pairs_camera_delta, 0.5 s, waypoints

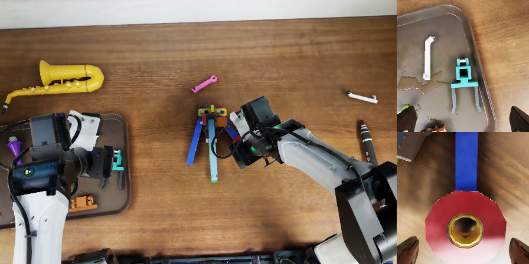R 131 46 895, -15 14 98, 84 -50 20, 73. L -234 52 749, 7 -9 99, 99 11 -6, 74. Camera 890, 0 -36 -93

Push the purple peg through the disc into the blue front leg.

R: position x=+23 y=-16 z=-64 rotation rx=+4.7 ry=-0.7 rz=+4.0 grip=-1 | L: position x=-80 y=+0 z=+6 rotation rx=-4.9 ry=+1.6 rz=-7.9 grip=-38
